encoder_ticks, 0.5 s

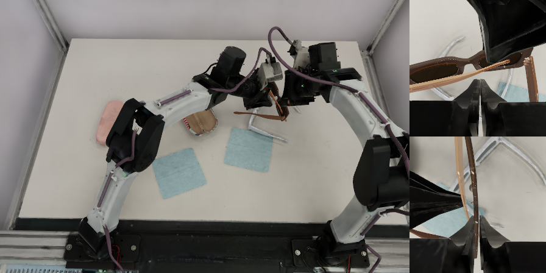R joints 8 97 79 -37 -18 2, 398 -190 142, 51 38 -77, 29 -92 -27, 4. L joints -40 130 105 -2 39 18, 404 -155 127, 10 -90 -42, -99 -11 2, 0. Camera -176 17 938, 49 2 -87, 3 -100 -1
2144,3148,2942,1626,1843,2068,4,1592,3524,3240,2028,2493,2251,0

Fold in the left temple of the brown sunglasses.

2144,3148,2942,1626,1843,2068,0,1591,3457,3191,2019,2494,2250,0
